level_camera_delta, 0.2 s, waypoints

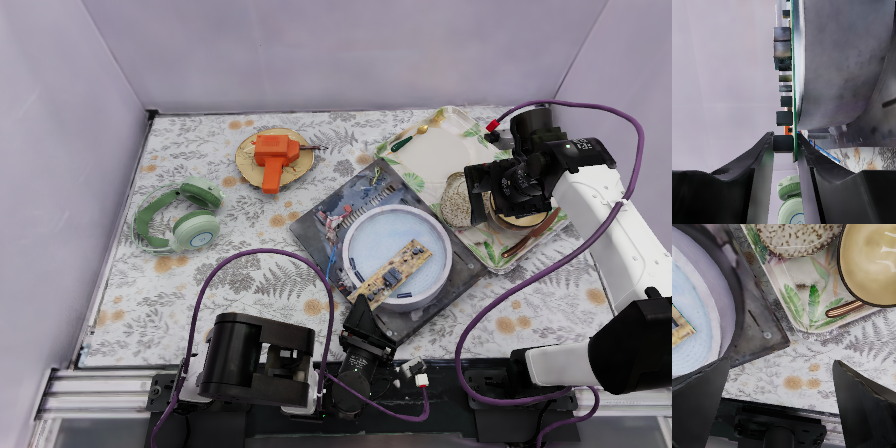R 289 667 418, -7 91 40, 99 1 16, 84. L 36 753 271, 40 4 91, 2 100 -5, 17. Camera 847, -2 86 51, 100 2 0

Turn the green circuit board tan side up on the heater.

R500500500500500500501 L500499500500498500483
